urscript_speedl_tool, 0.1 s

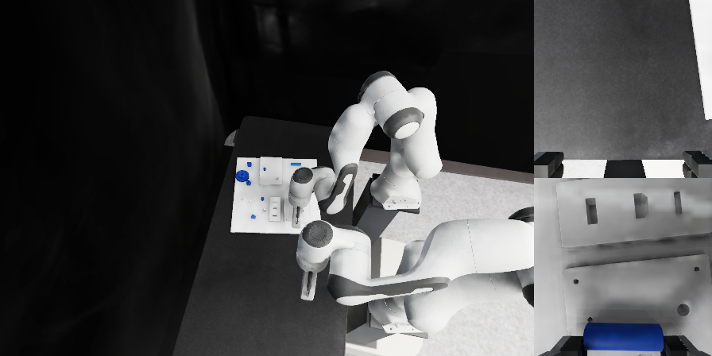R 130 1262 613, 0 100 -1, 13 1 99, 48. L 130 997 287, 4 100 -1, 18 0 98, 78. Camera 1298, 0 85 53, 100 0 0

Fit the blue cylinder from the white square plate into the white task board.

speedl(in_tool([0.000, 0.000, 0.000, 0.00, 0.00, 0.00]), a=5) # right
rq_move(246) # right
speedl(in_tool([0.000, 0.000, 0.000, 0.00, 0.00, 0.00]), a=5) # left
rq_move(0) # left
